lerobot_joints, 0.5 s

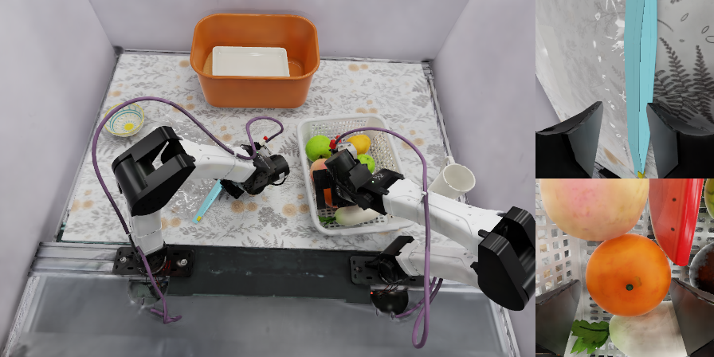R joints 42 65 31 -29 16 27, 190 -173 42, 51 9 -85, 20 -98 1, 90. L joints -56 106 59 -47 -45 -22, 236 156 31, 55 44 -71, -35 -65 -68, 46. Camera -180 20 853, 46 0 -89, 4 -100 2
{"right_j1.pos": 42.3, "right_j2.pos": 65.2, "right_j3.pos": 31.3, "right_j4.pos": -29.1, "right_j5.pos": 15.6, "right_j6.pos": 27.3, "right_grip.pos": 98, "left_j1.pos": -55.9, "left_j2.pos": 105.9, "left_j3.pos": 58.8, "left_j4.pos": -46.8, "left_j5.pos": -45.1, "left_j6.pos": -22.1, "left_grip.pos": 50}

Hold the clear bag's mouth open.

{"right_j1.pos": 41.0, "right_j2.pos": 66.7, "right_j3.pos": 30.7, "right_j4.pos": -24.8, "right_j5.pos": 15.8, "right_j6.pos": 25.9, "right_grip.pos": 55, "left_j1.pos": -54.4, "left_j2.pos": 104.5, "left_j3.pos": 55.6, "left_j4.pos": -41.6, "left_j5.pos": -45.3, "left_j6.pos": -19.6, "left_grip.pos": 1}
